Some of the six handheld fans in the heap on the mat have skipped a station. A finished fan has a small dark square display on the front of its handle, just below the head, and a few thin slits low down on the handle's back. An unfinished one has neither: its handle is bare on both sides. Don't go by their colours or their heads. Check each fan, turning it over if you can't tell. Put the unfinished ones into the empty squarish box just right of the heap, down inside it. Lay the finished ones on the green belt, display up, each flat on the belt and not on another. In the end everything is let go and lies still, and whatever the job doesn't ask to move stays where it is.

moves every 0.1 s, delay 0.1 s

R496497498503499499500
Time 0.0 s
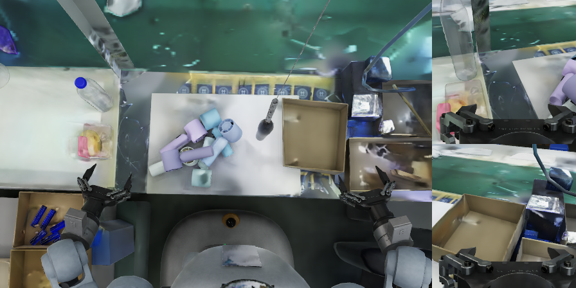C583 R594790271482556581597498523103e586745121 L427794274523560577596499472104e439758131

R493493496507498498500
R483487490514496495500
R477481487520494492500e474466475
R472481483522492491500e482462478
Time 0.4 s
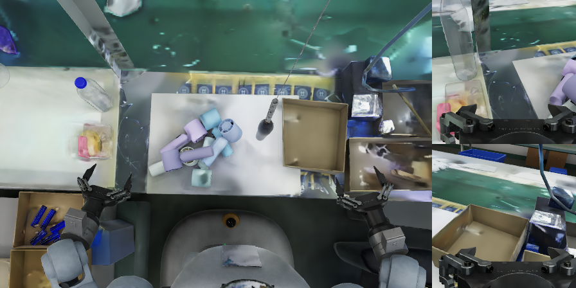C583 R590784270481543588596487526103e580742117 L427794274523560577596499472104e439758131

R473483482522491489500
R474486483522491488500
R476485485522491487500e497491496
R477486487521490486500e508495499
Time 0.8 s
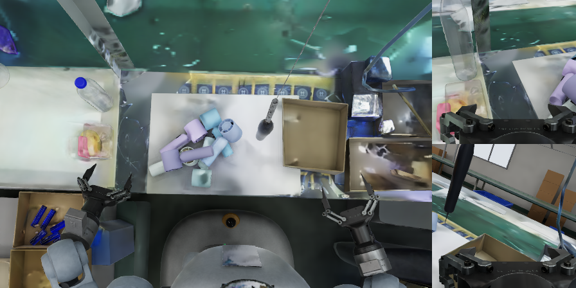C583 R578775264474515595587461530103e573733112 L427794274523560577596499472104e439758131

R474488486520488485500
R476487488521489484492
R478486489521490484492e595466519
R468487485521485483489e610461531
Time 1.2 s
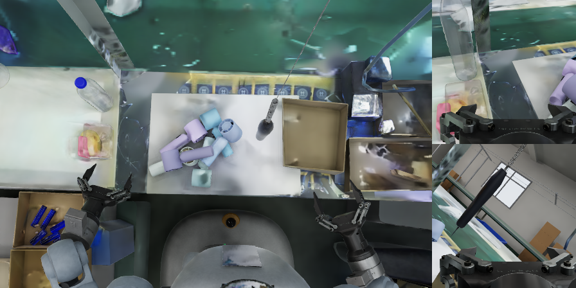C583 R570769260462495592571434525100e581731113 L427794274523560577596499472104e439758131

R464486482523483481493e575481530
R464487483523483480491e544499524
R472490488520486482494
R475491492519487483491
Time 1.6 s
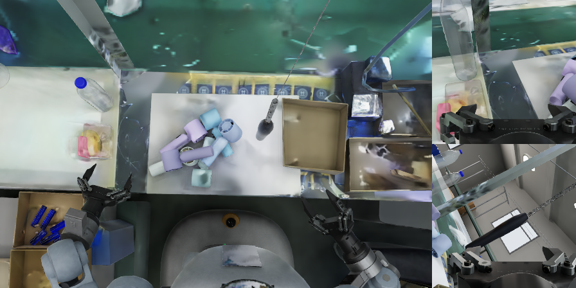C583 R555763253437482576542410513088e608725123 L427794274523560577596499472104e439758131

R476490494519488483493e522507519
R475492494519487482490e534499526
R472493492519485482493
R472493494519486482490
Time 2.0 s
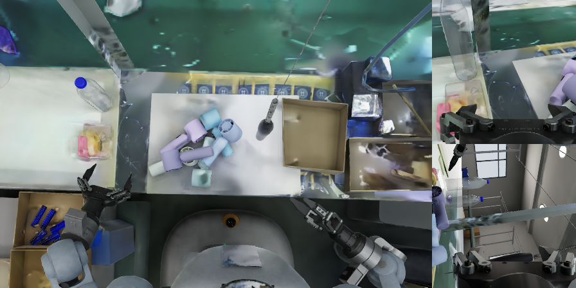C583 R546761250422482559519402496079e616728130 L427794274523560577596499472104e439758131

R472493496519486482493e537492535
R471494497519485482490e544486544
R469498495518484482493
R470500498518485483490
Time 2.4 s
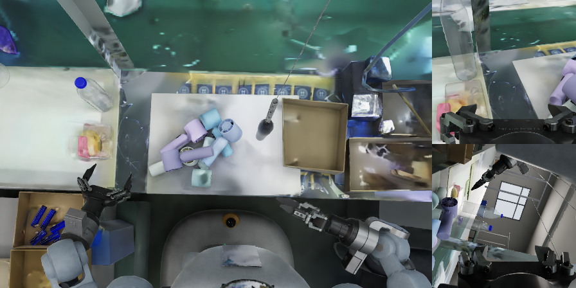C583 R534760248408492538496404471069e629726144 L427794274523560577596499472104e439758131

R470500499518485483493e530491549
R471502501519485482489e533485558
R470504500519484482492
R471506504519484482493
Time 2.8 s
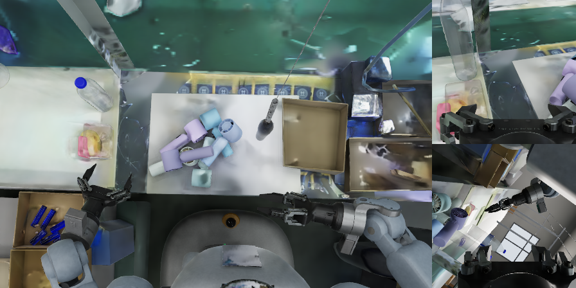C583 R523762249402511518481418446058e640724163 L427794274523560577596499472104e439758131

R472507505519484482500
R474508508519484482500
R474507511519484483500e489546546
R473507514520485484500e485544554
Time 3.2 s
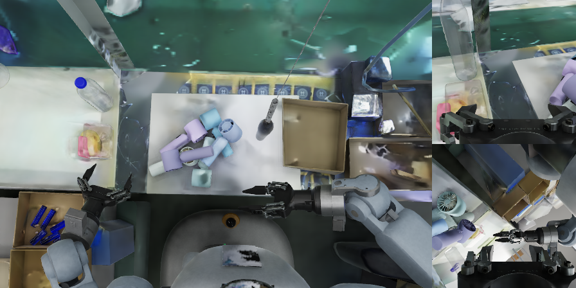C583 R512767251406535501477440423053e643730185 L427794274523560577596499472104e439758131

R474509515521485484500
R475510515520485484500
R477512516520485484500e496469585
R481517519521486482500
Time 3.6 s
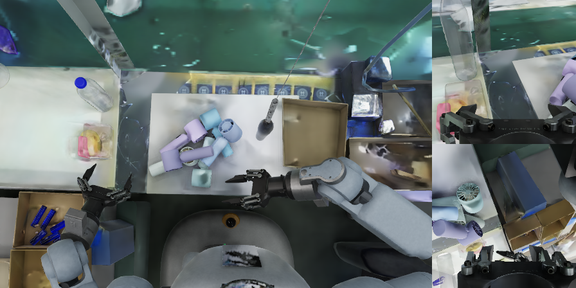C583 R501773257420559495485472405053e637736214 L427794274523560577596499472104e439758131

R480518521522486482500
R481517522522486482500
R483518523522487482500e465438574
R484520525523488483500
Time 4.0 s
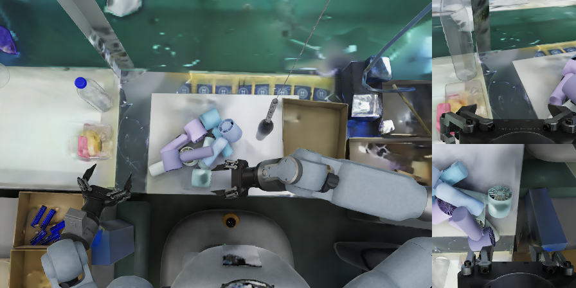C583 R494780264435576501498500400053e630720242 L427794274523560577596499472104e439758131

R484520525524488483500
R486520524522490485500e442439549
R487518523520491486500
R492513518514495490500
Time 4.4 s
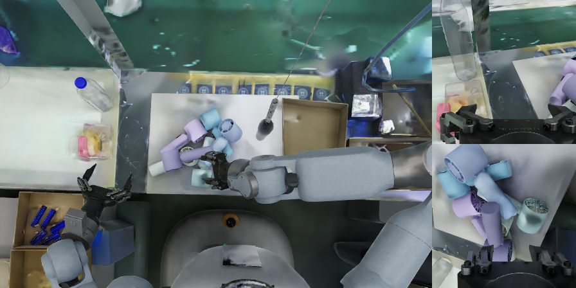C583 R487788273452586518517530406053e610697264 L427794274523560577596499472104e439758131

R495507510509497494500e469474513
R499505507505498497500e480478506
R498503505504498498500
R499501505
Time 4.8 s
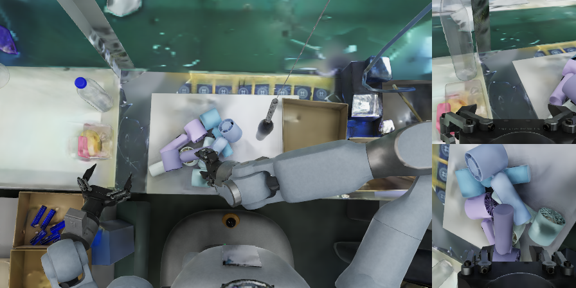C583 R485791277457586526524539411053e597687271 L427794274523560577596499472104e439758131

Re494493501
Re496493500
hold
hold
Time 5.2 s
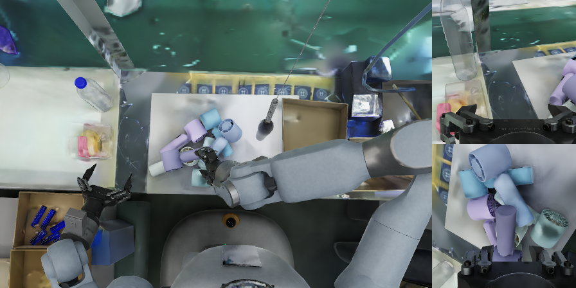C583 R485791278458587528524540412053e595685271 L427794274523560577596499472104e439758131

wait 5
R497512505
R494524509501500500500
R492529509e475501510
R491526507e471495509
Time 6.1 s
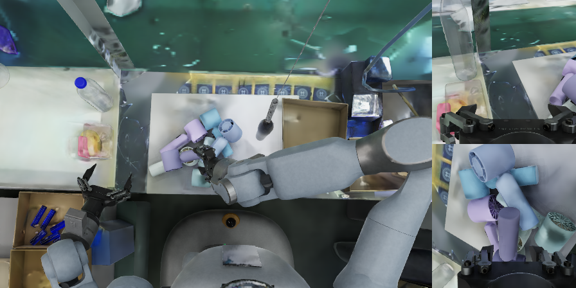C583 R482798280457586528524540412053e591687273 L427794274523560577596499472104e439758131

R493517508
R496513507
R497507503500500500481e487493502
R498502504500500500481e487487500
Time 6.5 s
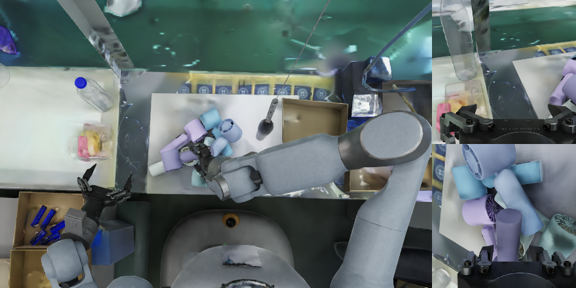C583 R480803282458586528524541412051e584686275 L427794274523560577596499472104e439758131

R500498504501500499460
R501500502500500500462
R501501499500500500468
R501501499500500500468
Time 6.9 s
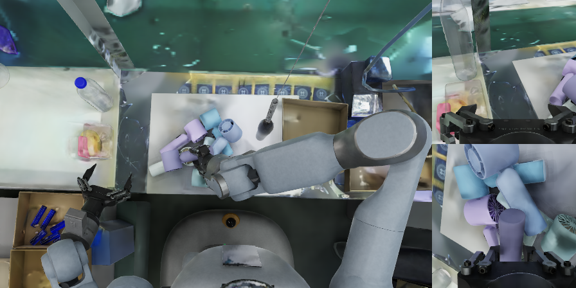C583 R480803284458586529524541412033e581683275 L427794274523560577596499472104e439758131

R501501499500500500468
R501493499
R501485499
R499472501
R498466501e500465489
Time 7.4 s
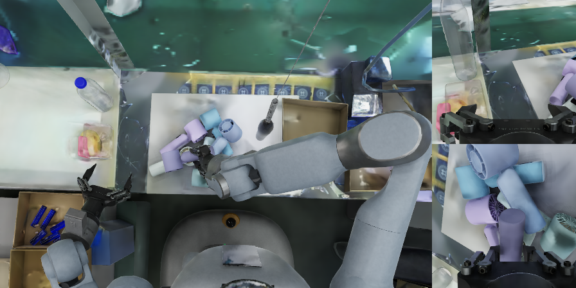C583 R480800283458586528524541412033e582680274 L427794274523560577596499472104e439758131

R498471501e497466490
R499479502
R500490500
R498495501
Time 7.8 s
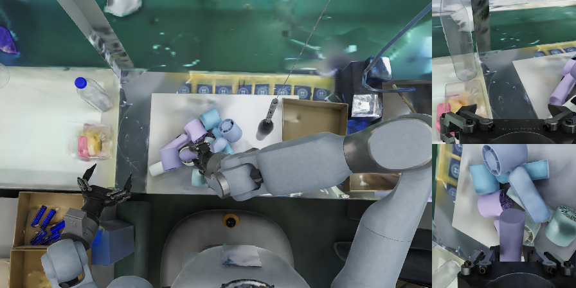C583 R480790283458586529524541412033e582671271 L427794274523560577596499472104e439758131

R499498500
hold
hold
R499498500
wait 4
R505494497498501500490
R511489494496502500490
